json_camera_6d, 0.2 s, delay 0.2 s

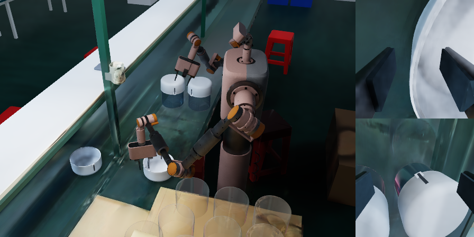R 26 -246 2311, -32 76 57, -93 -35 -6, 78. L -183 262 1923, 3 82 56, 98 -13 15, 40. Camera 1360, 0 -83 -56
{"right": {"position": [0.026, -0.246, 2.311], "rotation": [-0.156, 0.550, -0.820, -0.935, -0.351, -0.057], "gripper": 0.078}, "left": {"position": [-0.183, 0.262, 1.923], "rotation": [-0.201, -0.549, 0.811, 0.979, -0.135, 0.152], "gripper": 0.040}}

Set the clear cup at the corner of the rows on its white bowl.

{"right": {"position": [0.026, -0.246, 2.312], "rotation": [-0.157, 0.550, -0.820, -0.935, -0.351, -0.057], "gripper": 0.078}, "left": {"position": [-0.183, 0.250, 1.913], "rotation": [-0.201, -0.548, 0.812, 0.979, -0.135, 0.151], "gripper": 0.040}}
